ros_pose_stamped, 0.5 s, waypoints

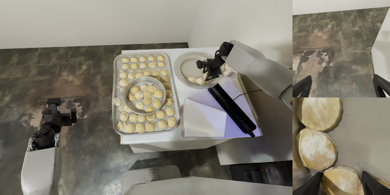R 646 -378 89, -2 17 -98, 100 -9 -3, 58. L 477 414 145, 80 7 -60, -2 -99 -13, 89. Base. Head -6 63. Camera 166 52 814, 45 -6 -89, -11 -99 1
right_pose: {position: {x: 0.6460, y: -0.3785, z: 0.0889}, orientation: {x: -0.737, y: -0.670, z: -0.053, w: 0.070}}
right_gripper: {position: 0.0578}
left_pose: {position: {x: 0.4768, y: 0.4135, z: 0.1449}, orientation: {x: -0.893, y: 0.037, z: -0.445, w: 0.055}}
left_gripper: {position: 0.0890}
base: {forward: 0.0000, left: 0.0000, turn_left: 0.000}
head: {pan: -0.097, tilt: 1.106}

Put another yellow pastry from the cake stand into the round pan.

right_pose: {position: {x: 0.6456, y: -0.3844, z: 0.0888}, orientation: {x: -0.738, y: -0.669, z: -0.050, w: 0.067}}
left_pose: {position: {x: 0.4771, y: 0.4135, z: 0.1452}, orientation: {x: -0.893, y: 0.037, z: -0.446, w: 0.055}}
